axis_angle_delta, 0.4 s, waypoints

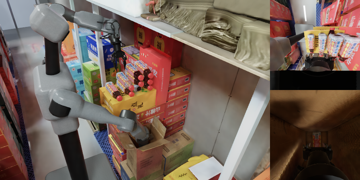R 513 -164 92, 14 3 -99, 2 -100 -3, 75. L 431 101 786, -2 -36 -93, 99 9 -5, 66. Camera -7 -1054 1428, 36 75 -55, 90 -43 0

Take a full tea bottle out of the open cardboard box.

right position: -0.1 -0.1 -4.2; rotation: 0.12 0.57 -0.81 0.9; gripper: 7.4
left position: 0.0 0.0 0.0; rotation: -0.77 0.10 0.63 0.1; gripper: 6.6
